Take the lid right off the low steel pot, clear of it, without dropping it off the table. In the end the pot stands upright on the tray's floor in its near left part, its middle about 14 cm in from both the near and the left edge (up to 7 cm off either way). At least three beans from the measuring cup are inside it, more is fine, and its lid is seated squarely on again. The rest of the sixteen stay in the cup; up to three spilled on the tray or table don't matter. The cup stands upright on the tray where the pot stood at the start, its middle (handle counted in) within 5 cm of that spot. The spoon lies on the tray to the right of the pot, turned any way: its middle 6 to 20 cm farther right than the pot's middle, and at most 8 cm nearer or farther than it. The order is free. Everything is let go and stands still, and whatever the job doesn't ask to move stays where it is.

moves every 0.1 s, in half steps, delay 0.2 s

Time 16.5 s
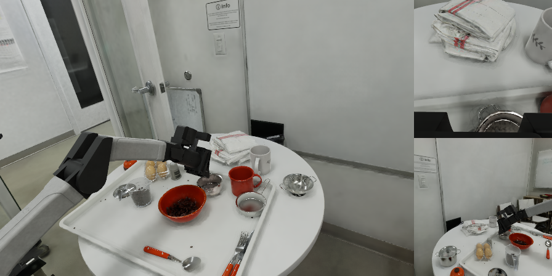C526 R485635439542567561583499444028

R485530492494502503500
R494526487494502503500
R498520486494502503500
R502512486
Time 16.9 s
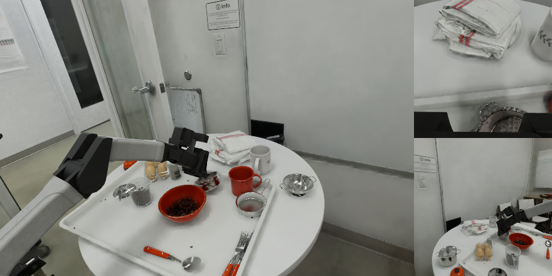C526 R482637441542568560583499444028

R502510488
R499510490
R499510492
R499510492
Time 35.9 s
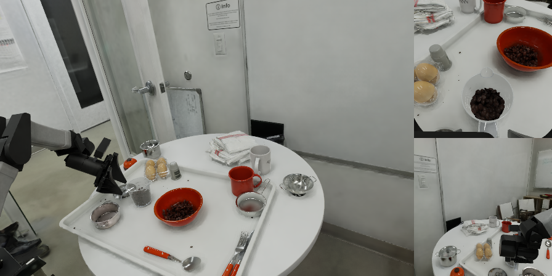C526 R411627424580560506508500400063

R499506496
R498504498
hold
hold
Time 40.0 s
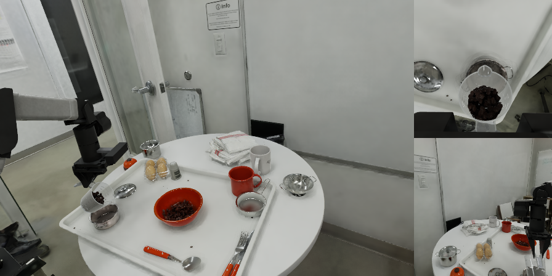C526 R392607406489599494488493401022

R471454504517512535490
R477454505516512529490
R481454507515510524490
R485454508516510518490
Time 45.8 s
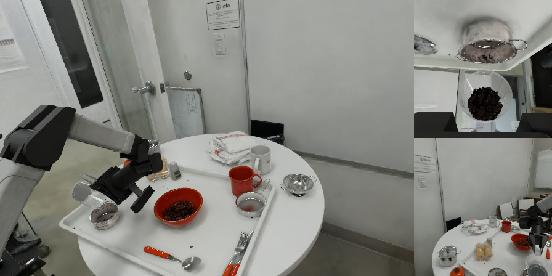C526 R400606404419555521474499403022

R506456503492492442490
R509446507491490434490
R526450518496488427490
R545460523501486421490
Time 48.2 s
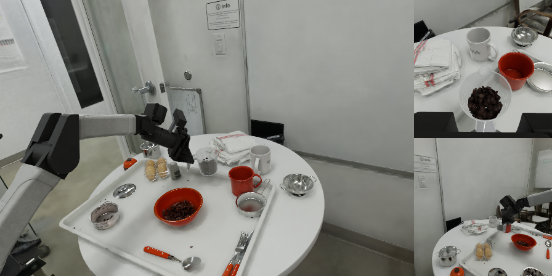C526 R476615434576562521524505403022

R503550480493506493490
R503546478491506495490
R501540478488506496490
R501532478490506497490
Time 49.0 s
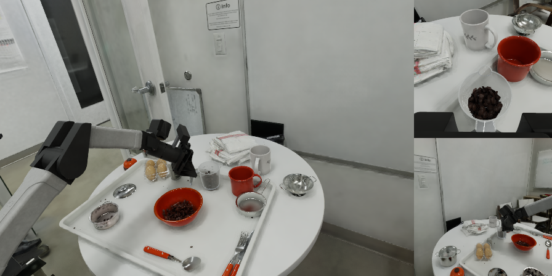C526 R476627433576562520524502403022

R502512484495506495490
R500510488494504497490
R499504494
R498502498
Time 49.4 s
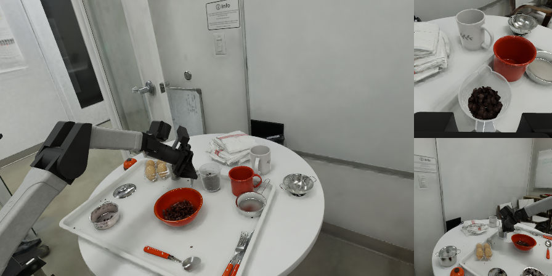C526 R477628431578561517522500402022

R496504499
R496504501
R496504501
R496504499
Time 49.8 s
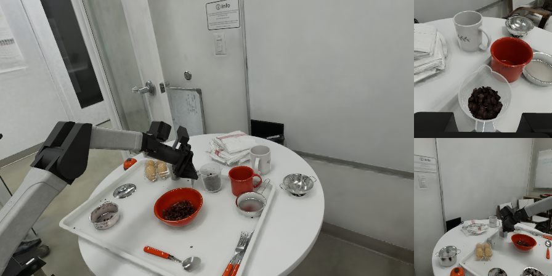C526 R477628431578560516521499402022

R498502500
R498502500
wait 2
R498502500502500500537
R498502500502500500537
R500498502502500500533
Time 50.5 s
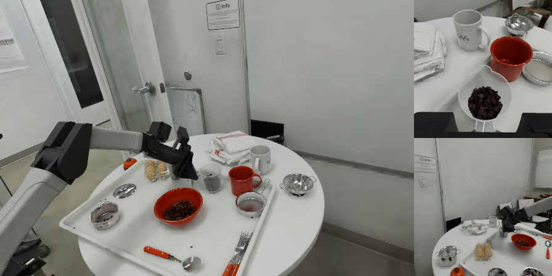C526 R477628430578560515521498402023

R501492504502500500512
R501492506
R501492506
R501492506
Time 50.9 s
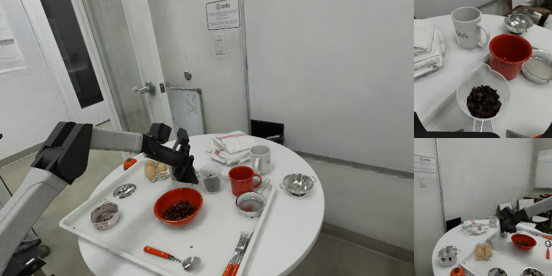C526 R477629430578561515521497402059

R501492506
R504458513508500497500
R509424521515500494500
R511406524517500492500
R510388528521500491500
R503392523519500493500
R496404516515500494500
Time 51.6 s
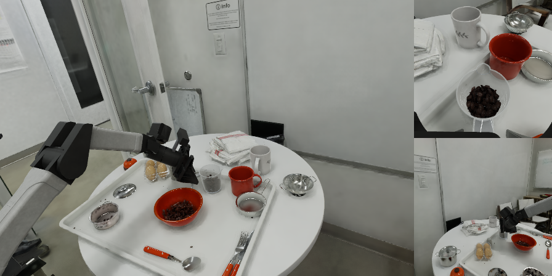C526 R477629430578561515521497402059

R474408500510502497500
R452412485506502501500
R433418448506510515500
R422418420509520525500
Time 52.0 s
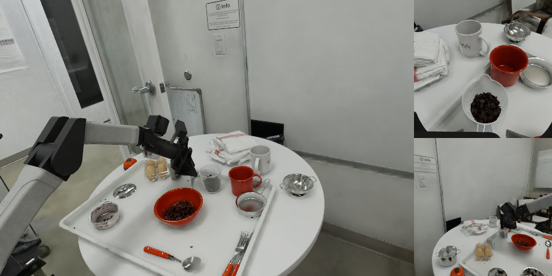C526 R476621430579560516520500402059

R438434394515532538492
R456452385522540545492
R463472378525544552500
R473486365522548556500
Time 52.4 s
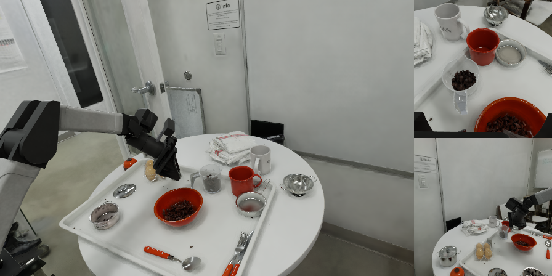C526 R464614414569572505511496401050

R471490363520548555492
R462490369520548555492
R455508378520544555500
R452528382521542553500
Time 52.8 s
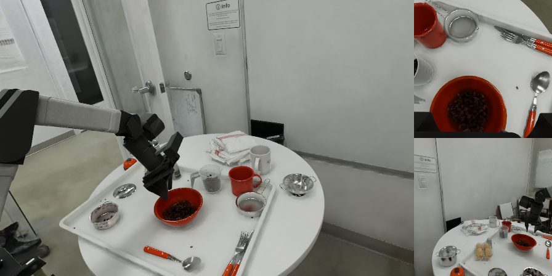C526 R460614389546589492486498401043

R453550403516534545500
R458562427513526536500
R469544463513514522500
R474530482510508514500
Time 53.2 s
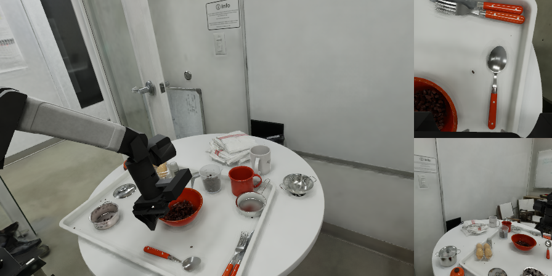C526 R454621368519597488465495407043

R483516492507506509500
R487506494505504507500
R493504495503504505500
R495504493504504503500
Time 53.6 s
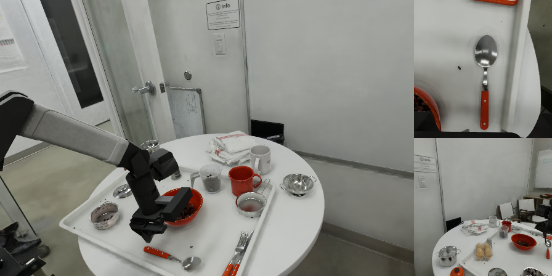C526 R452626365512599491462496408043

R495504491
R493504491
R495500493
R500496500
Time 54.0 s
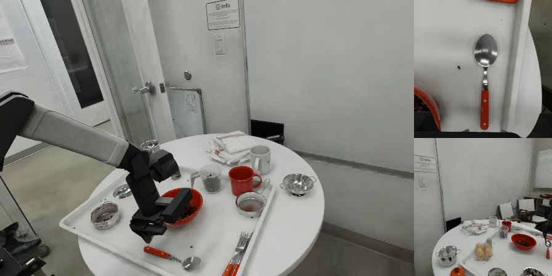C526 R451627365511599492461496408043

R502494502
R502494502
R502492500
R504492503
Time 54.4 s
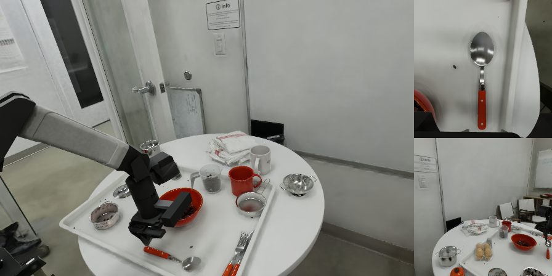C526 R450627364510599492460496408043

R504492503
R504494503
R502494500
R502498500
hold
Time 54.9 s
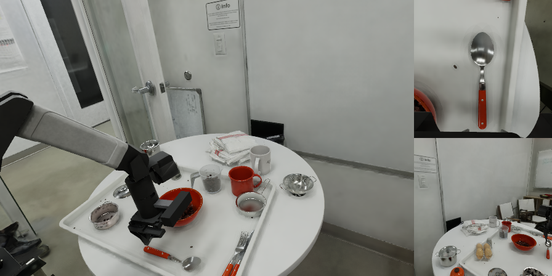C526 R451627364510599492460497408043

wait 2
R500504500
R502508498
R508522497500500502495
R511536493498500502495
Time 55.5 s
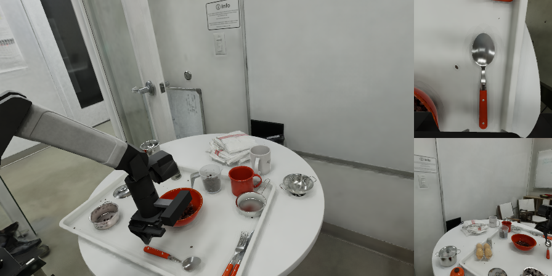C526 R451626365511599493460498408043

R516560490
R514586486493498507500
R505594480490496511500
R501586482491494509500
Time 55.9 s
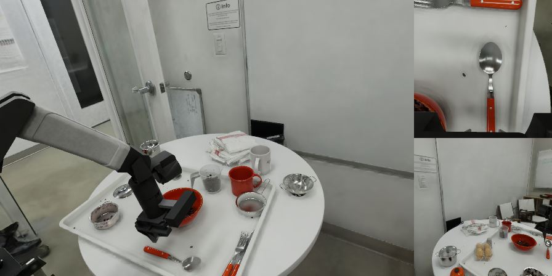C526 R456629366515599496458503409038

R498564488493494507500
R493554489493494507500
R490542488493496507500
R491534491495496507500
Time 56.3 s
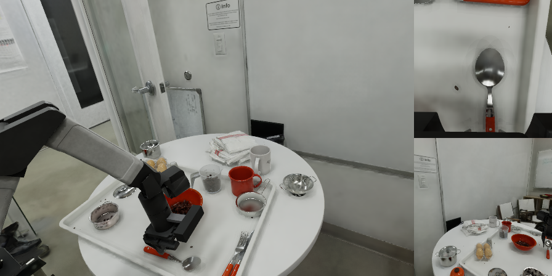C526 R458639365513599495458501409038

R491528491495496507500
R489528490495496507500
R489528492495496505500
R489528492495494505500
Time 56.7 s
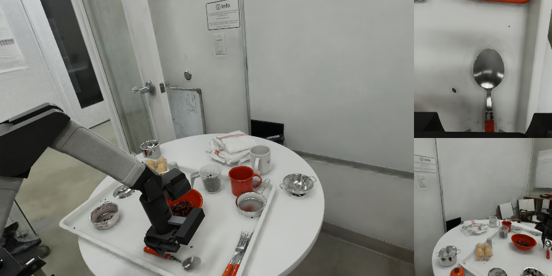C526 R458640364513599494458500409038

R489522492495496505500
R493514495495496503500
R498504500
hold
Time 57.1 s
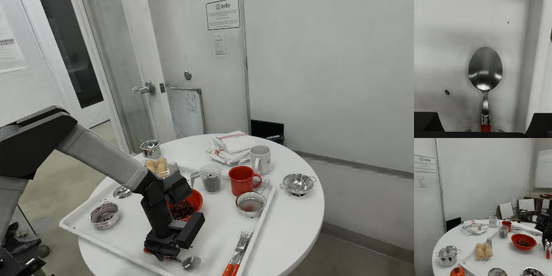C526 R457643363511599493459498409038

R501498504
R501498504
R501498504
R501498504
R503498505
R503498505
R503498505
R504498503
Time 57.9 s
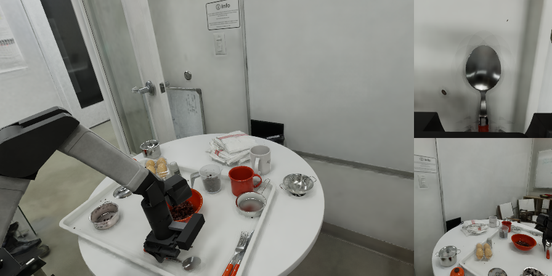C526 R456644363510599492460497409038

hold
hold
hold
hold
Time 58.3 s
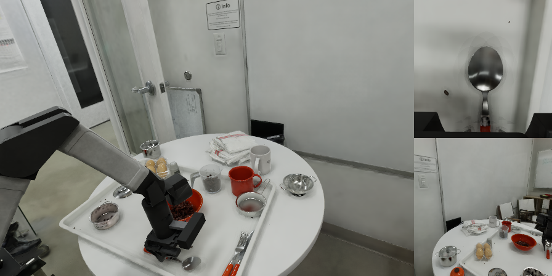C526 R457643363510599492460497409038

R500500500500500500462
R500500500500502500462
R500500500500500500477
R500500500500500500489
R500500500500500500490
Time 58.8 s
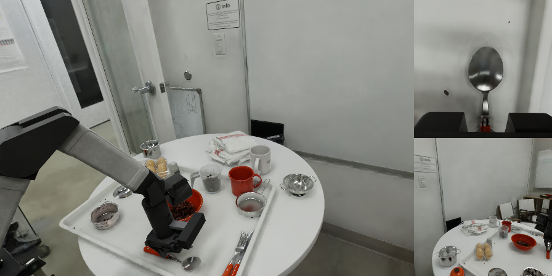C526 R457643363510599492460497409011

R500500500500500500490
R509480507505500495490
R520460517510500489490
R516454512507500491490
R513450510507500493490
R502424514507500493490
R493402521507500493490
R459406549509502493490
R426422580511502491490
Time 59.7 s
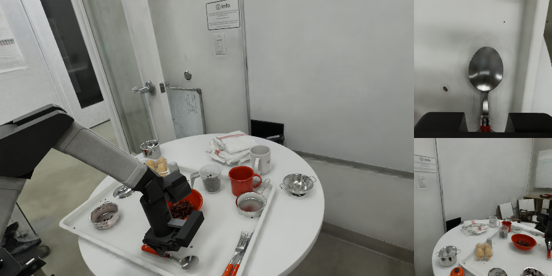C526 R455640362508599491460495409011

R391450598509502493490
R372468593507506495490
R387500571505510497490
R406524549502514498490
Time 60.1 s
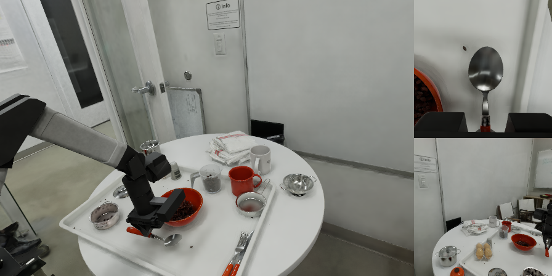C526 R442631374510599493464497407011

R445548518500514500490
R474572496496514499490
R483574475492510503490
R484560468490508503490
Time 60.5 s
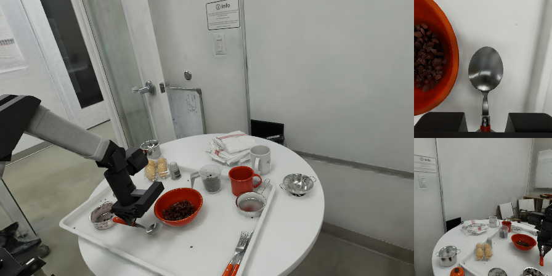C526 R429634385512599497463501407011

R489532476494504501490
R494514485
R494510485
R492510483
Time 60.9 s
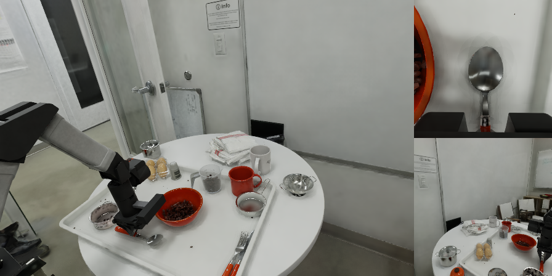C526 R428642384510599494460498408011

R492510483
R492510483
R494506485
R497502492
hold
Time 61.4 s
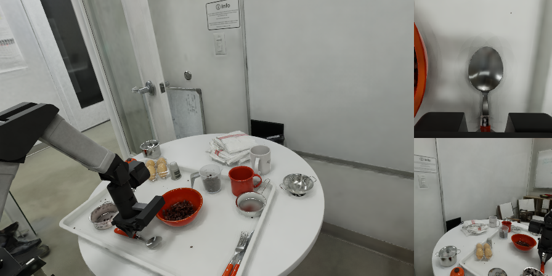C526 R427643382509599493460497408011

hold
hold
hold
hold
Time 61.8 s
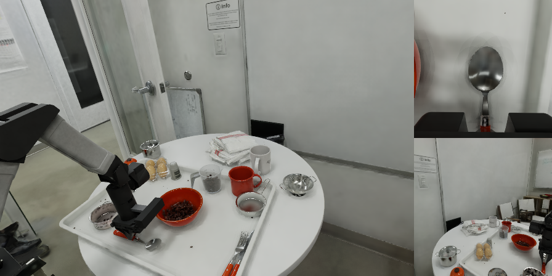C526 R427643381510599492459496409011

hold
hold
hold
R499498504
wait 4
R502498502500500500524
R502498502500500500524
R502498502500500500520
hold
hold
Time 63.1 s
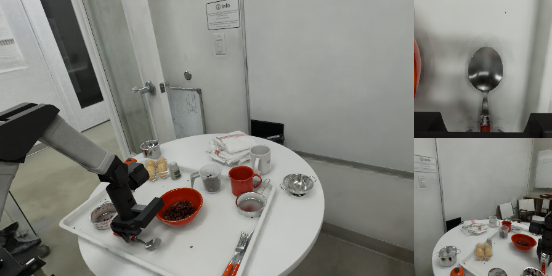C526 R427643381510599492459497409035

hold
R508478513506500497500
R513460524513500494500
R511454522511500493500
R508450515507500495500
R503434506
R501416506502498498500
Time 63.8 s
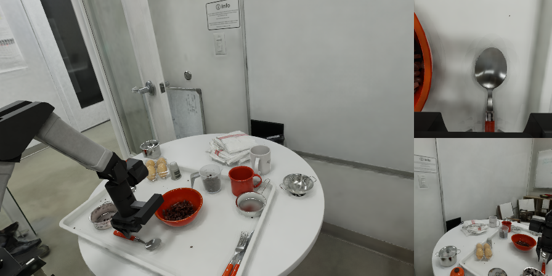C526 R427640383511599495459500409034

R492394541509480491504
R482384572514464486500
R467414592515444482505
R459448591511434481500
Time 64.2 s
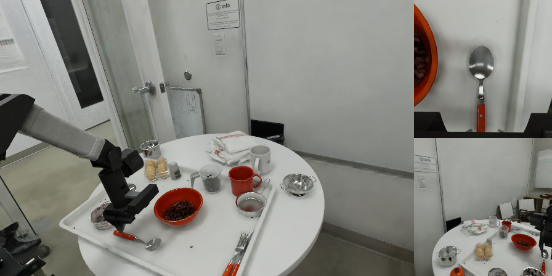C526 R425629382511599491463496407036

R454476580505430480500
R455492576501428480500
R455506574497426479500
R455512572495426479500
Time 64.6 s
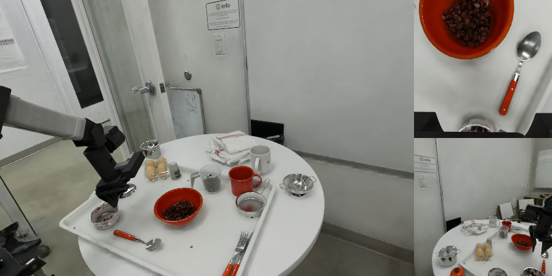C526 R416619397521598505495506400039

R457512575497426479505
R459508579499426480505
R453514586499424478500
R447524591497424477500
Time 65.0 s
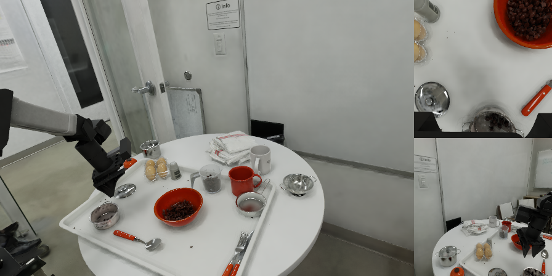C526 R407619410527595515532506405043

R445536587497432479500
R448546582494442483500
R468542558494458487500
R482536540495470489500
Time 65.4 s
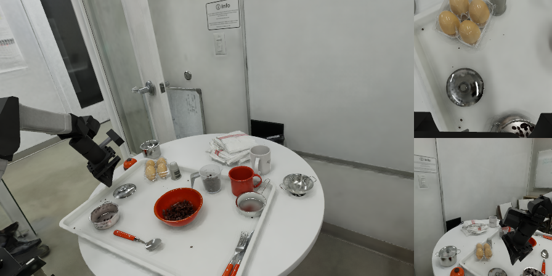C526 R397621426528592527564503423044

R498524516495482491500
R505518509495490493500
R505516505497494495500
R504518503496496497500
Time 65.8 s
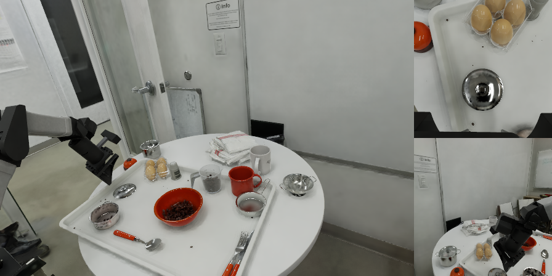C526 R393624432527591531574500433044

R504520501496496497500
R502520500496496497500
R502518500
R502510502
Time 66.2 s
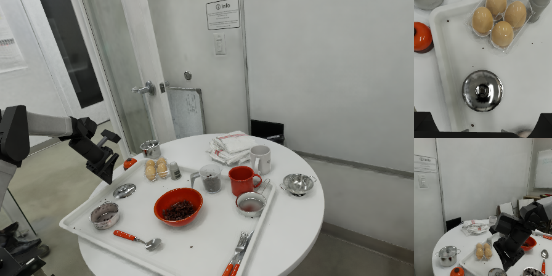C526 R393624432528591530575499434044

hold
R499496504
R499496504
hold
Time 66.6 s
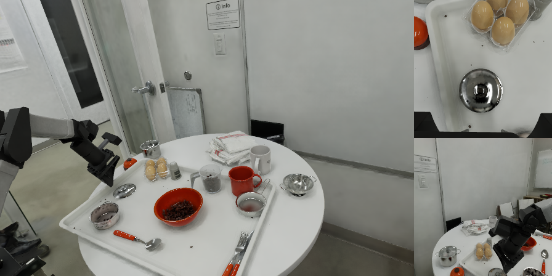C526 R393626432528591529576497435044

hold
R501500504
R503502506
R510512518502496500500
R515524522
R523542536500492500500
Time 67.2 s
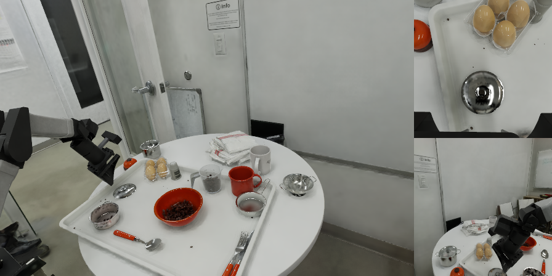C526 R393626433528591531576498435044

R530552545500490502500
R534556543500488502500
R541556538500490502500
R534550519495492503500
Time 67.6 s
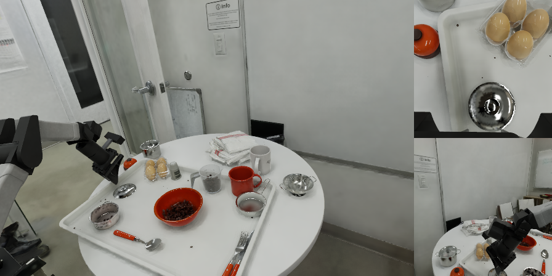C526 R394631441528590534579499439044

R524544503494496503500
R511534491493498505500
R508530487493498505500
R508520489493500505500
